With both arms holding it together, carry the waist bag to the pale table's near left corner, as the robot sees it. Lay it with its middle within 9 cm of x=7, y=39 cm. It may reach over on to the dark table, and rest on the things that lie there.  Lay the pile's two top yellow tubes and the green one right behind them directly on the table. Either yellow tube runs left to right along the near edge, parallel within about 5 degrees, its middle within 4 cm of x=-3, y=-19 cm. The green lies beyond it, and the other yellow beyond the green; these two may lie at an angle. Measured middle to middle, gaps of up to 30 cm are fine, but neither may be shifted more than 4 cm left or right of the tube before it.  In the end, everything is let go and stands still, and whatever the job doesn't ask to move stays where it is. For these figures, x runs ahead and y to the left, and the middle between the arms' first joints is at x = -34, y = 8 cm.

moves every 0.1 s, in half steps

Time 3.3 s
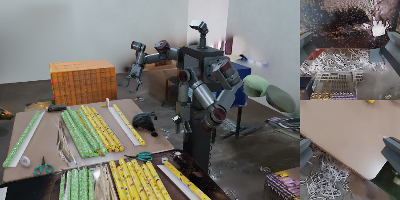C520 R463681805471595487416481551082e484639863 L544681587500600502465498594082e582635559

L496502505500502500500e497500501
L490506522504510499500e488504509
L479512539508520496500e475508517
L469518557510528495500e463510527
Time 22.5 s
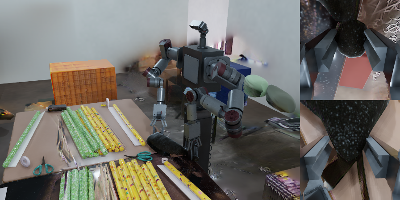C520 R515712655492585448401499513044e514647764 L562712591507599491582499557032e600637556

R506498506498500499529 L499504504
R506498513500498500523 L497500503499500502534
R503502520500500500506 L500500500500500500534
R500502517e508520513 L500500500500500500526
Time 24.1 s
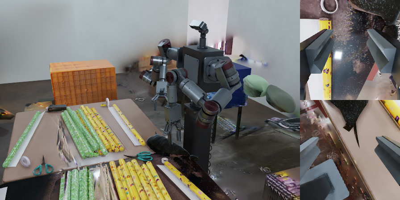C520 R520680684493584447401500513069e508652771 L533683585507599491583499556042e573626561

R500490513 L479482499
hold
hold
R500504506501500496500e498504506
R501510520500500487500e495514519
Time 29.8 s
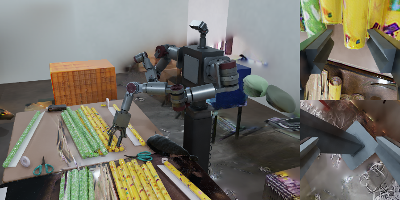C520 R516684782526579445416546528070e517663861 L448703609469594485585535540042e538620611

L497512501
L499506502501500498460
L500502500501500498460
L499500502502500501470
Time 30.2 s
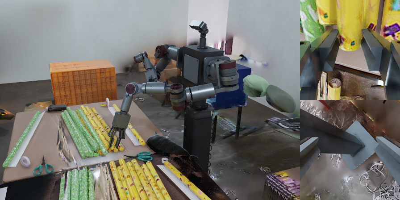C520 R516684782526579445416546528070e517663861 L447704610469594485585534539027e538620613

L500502500500500500474
L501502496500500500474
L502500501500500500474
hold
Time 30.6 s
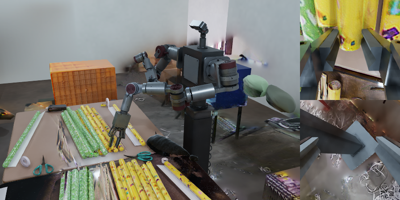C520 R516684782526579445416546528070e517663861 L447704610469594486585534539026e538620613

hold
L500496500
L500492500
L500478500
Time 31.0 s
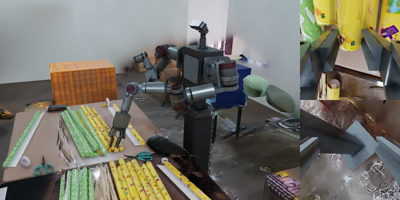C520 R516684782526579445416546528070e517663861 L448704610470594485585534539026e538620612

L500466500
L505444504
L512426508
L523416519
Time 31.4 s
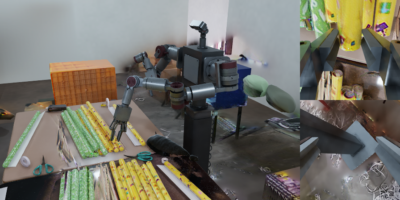C520 R516684782526579445416546528070e517663861 L451693612470594485586533539026e538615608

L530412528
L541412540
L547414547
L552418555
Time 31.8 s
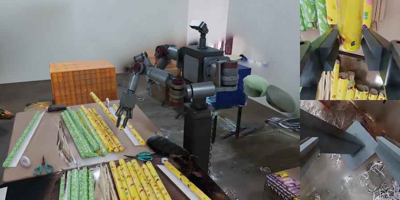C520 R516684782526579445416546528070e517663861 L460675621470594485585534540026e538609603

L556422558
L558426563
L559428566
L533456539
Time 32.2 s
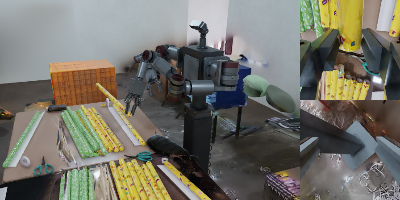C520 R516684782526579445416546528070e517663861 L471661633470594485585534540026e537604604

L508484513
hold
hold
L514528526502500494490e498514512
L556594599509506482490e495546545
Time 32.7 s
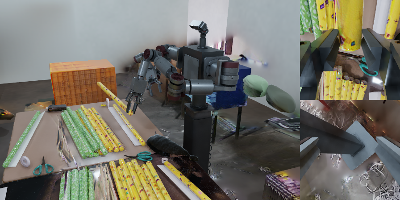C520 R516684782526579445416546528070e517663861 L474664639472595487586531540026e537605608

L619658677513512469490e497582580
L672680713515514459490e506600602
L617606631509512474490e508562567
L612578608508510477490e515552554
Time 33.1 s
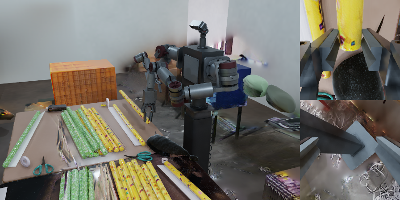C520 R516684782526579445416546528070e517663861 L499692671493600496593508536026e537620622

L602564594507504479490e515544548
L566538558505506487490e509526529
L515508512
hold
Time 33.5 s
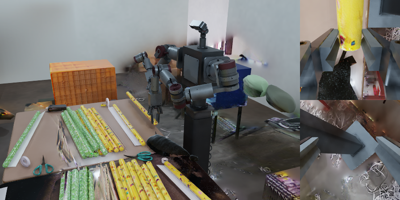C520 R516684782526579445416546528070e517663861 L510698681500600499594500534026e539625628

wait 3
L500512500
L499524502
L500530500
L502530501
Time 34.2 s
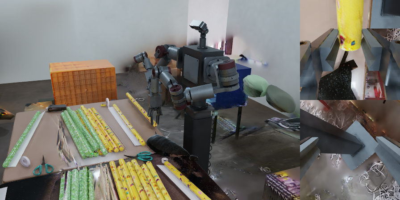C520 R516684782526579445416546528070e517663861 L510702681500600499594501534026e539626628

L502530501e501502492
L500530500e499498491
L499516497
L501514498
